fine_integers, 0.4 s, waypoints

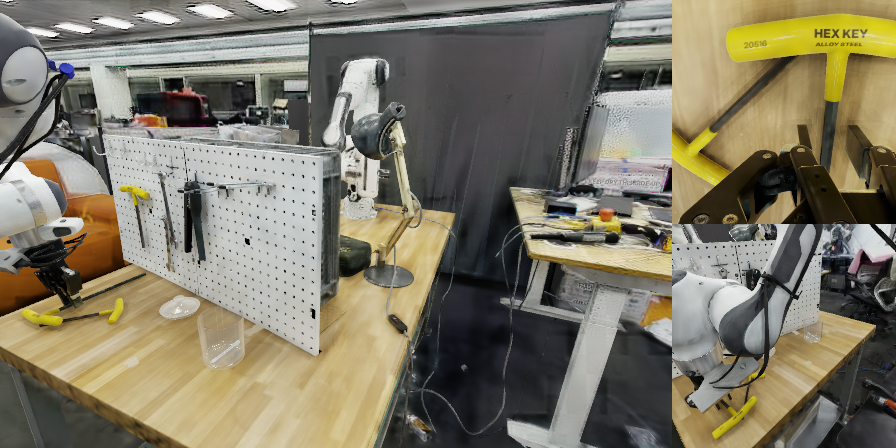R 449 449 23, 14 -9 -99, -13 98 -11, 32. Camera 141 -476 473, 83 47 -31, 50 -87 2
44882,44938,2272,-2123,29935,-1515,3191

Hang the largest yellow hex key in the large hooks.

44961,44952,1794,-2135,29885,-1547,0
